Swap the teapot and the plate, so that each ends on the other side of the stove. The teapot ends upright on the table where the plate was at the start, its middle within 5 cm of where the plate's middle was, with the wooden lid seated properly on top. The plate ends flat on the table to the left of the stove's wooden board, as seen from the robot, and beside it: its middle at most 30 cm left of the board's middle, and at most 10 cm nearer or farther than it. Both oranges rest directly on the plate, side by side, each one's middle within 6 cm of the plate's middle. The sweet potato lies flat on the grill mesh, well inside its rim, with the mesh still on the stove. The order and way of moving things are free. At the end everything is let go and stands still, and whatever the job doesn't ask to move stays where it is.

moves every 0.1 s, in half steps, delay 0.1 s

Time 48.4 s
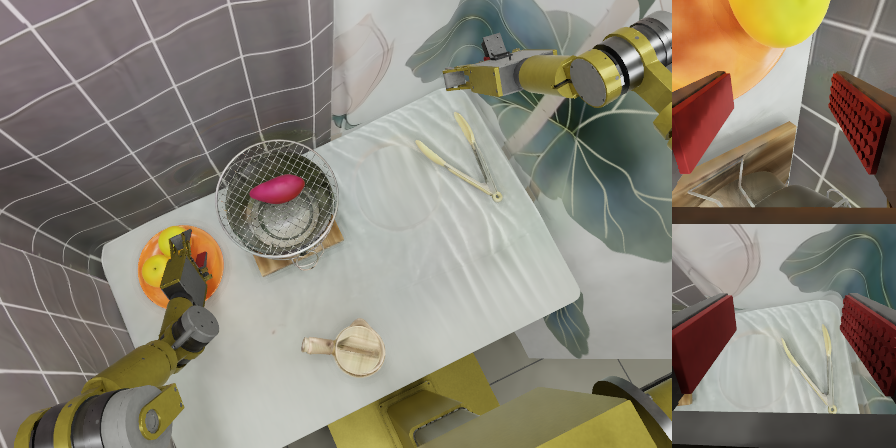C576 R555709371484583553596500529062e614614266 L419792313489572569462433564057e422656229

L502508513498494487500e503502503
L499512518495490484500e506504506
L497512522494488477500e508506507
L497512524493486475500e510506509
L495512522489484474500e514508510
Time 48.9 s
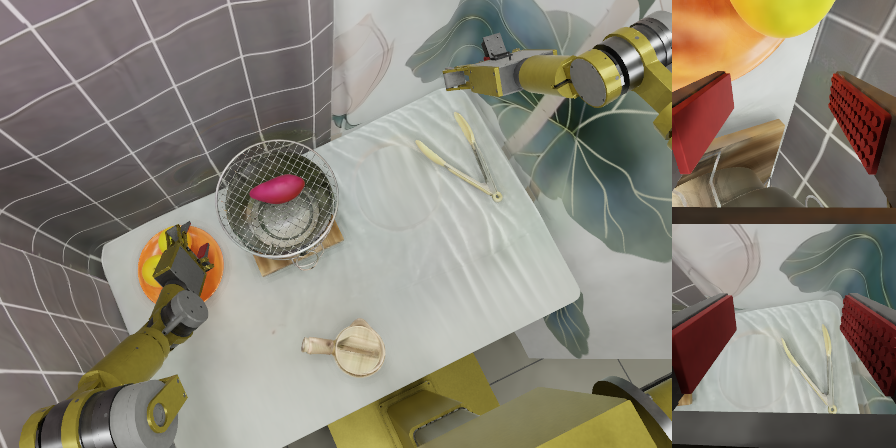C576 R555709371484583553596500529062e614614266 L419793318496575566446443562057e424656230

L491510522487482473500e514508510
L486506519483480474500e515510513
L485502514481478473500e517510514
L481498509480476477500e515512513
L479492502479474479500e515512511
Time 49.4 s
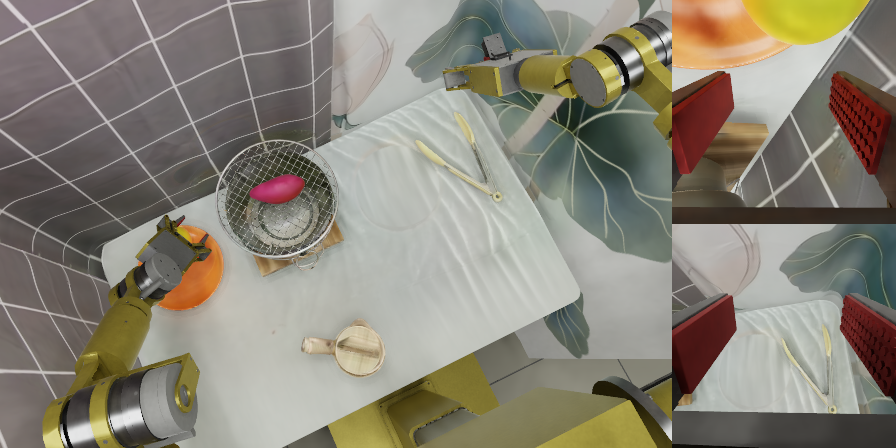C576 R555709371484583553596500529062e614614266 L416795322506585553422471556057e428659233

L476488497478474483500e517512512
L471484491475472486500e517512512
L473478485476474490500e515512511
L474474483477474493500e516510509
L474474482478474495500e516512509
